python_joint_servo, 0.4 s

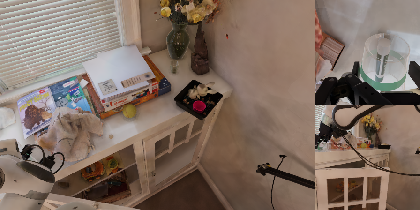R joints 11 47 1 -67 -24 150 7, 884 158 414, 60 -6 -80, -27 93 -26, 78. Camera 307 4 1153, 45 -43 -78, -69 -72 1
arm.servo_j([0.186, 0.824, 0.019, -1.173, -0.414, 2.612, 0.129])
arm.gripper.move(0.078)

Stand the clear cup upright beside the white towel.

arm.servo_j([0.186, 0.835, 0.019, -1.158, -0.413, 2.604, 0.129])
